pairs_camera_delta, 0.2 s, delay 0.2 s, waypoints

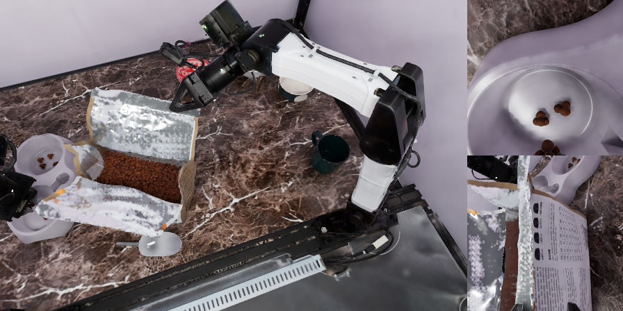R -119 -108 640, -80 50 33, 14 -37 92, 31. L -496 123 728, -8 43 90, 26 -86 43, 15. Camera 790, 1 -44 -90

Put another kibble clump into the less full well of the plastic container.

R: position x=+0 y=+0 z=+0 rotation rx=+0.1 ry=-0.2 rz=-0.7 grip=-1 | L: position x=-19 y=+14 z=+17 rotation rx=-0.1 ry=+0.1 rz=-0.1 grip=-2
